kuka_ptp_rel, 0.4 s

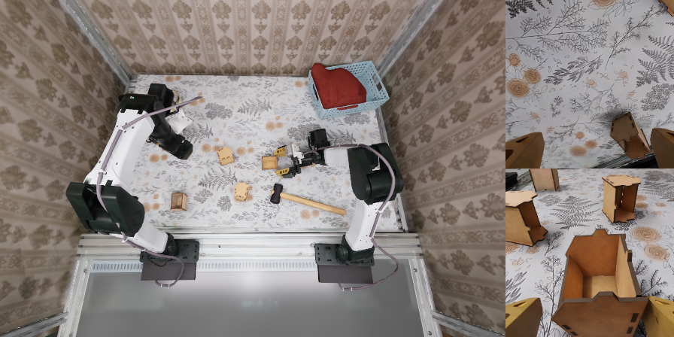R joints 12 124 59 -4 -74 -67, 330 -75 36, -10 96 -27, 100 9 -3, 64. L joints -6 102 93 -80 -1 25, 327 281 167, 1 1 -100, -49 -87 -1, 73. Camera 23 21 850, 33 0 -94, 2 -100 1

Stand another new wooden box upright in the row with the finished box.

R: PTP_REL {A1 -6.65, A2 -5.49, A3 1.89, A4 -21.00, A5 3.53, A6 -11.33}
R: GRIP(64.6)
L: PTP_REL {A1 -14.56, A2 20.46, A3 20.57, A4 -6.52, A5 -3.68, A6 5.33}
L: GRIP(73.6)
